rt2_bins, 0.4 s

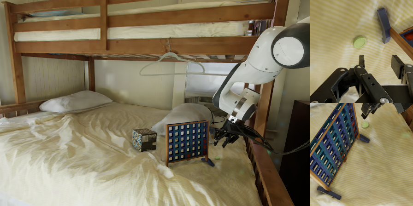R 579 -304 204, 37 -2 -93, 63 74 24, 47. Camera 193 593 609, 70 -68 -20, -69 -72 4

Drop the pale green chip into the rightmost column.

0 130 126 116 113 134 148 120
